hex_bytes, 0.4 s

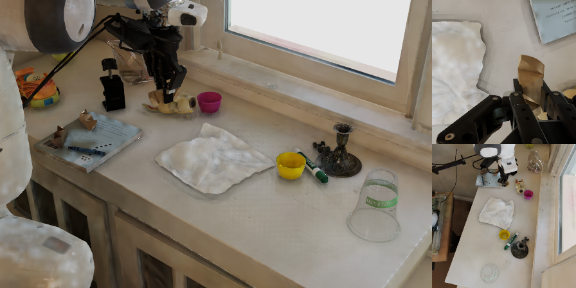R -108 589 1114, -2 100 0, -60 -1 80, 22. Camera 696, 0 54 84, 100 0 0

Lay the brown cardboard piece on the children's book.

A6E97A8AD7F0807971FFF
